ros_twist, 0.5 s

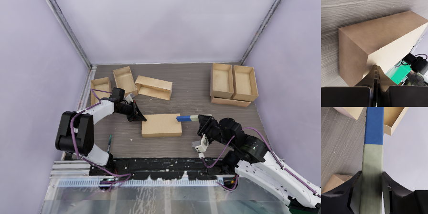R 190 -161 191, 58 61 -54, 27 48 83, 31. L 255 127 72, 12 -71 -70, 24 -66 71, 0. Camera -113 16 856, 49 2 -87, 0 -100 -3

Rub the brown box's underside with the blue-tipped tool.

right_twist: {linear: {x: 0.000, y: 0.000, z: 0.002}, angular: {x: 0.00, y: 0.00, z: 0.00}}
right_gripper: {position: 0.000}
left_twist: {linear: {x: 0.001, y: 0.000, z: 0.000}, angular: {x: 0.00, y: 0.00, z: -0.01}}
left_gripper: {position: 0.000}
